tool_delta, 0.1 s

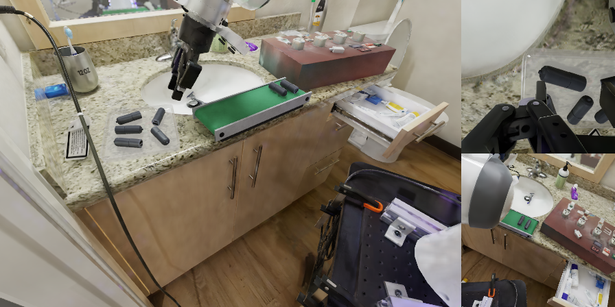R -122 278 494, -41 89 -20, 36 -4 -93, 50. Camera 354, 3 70 71, 100 -4 0

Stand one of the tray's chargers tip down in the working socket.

R478479515496484488499
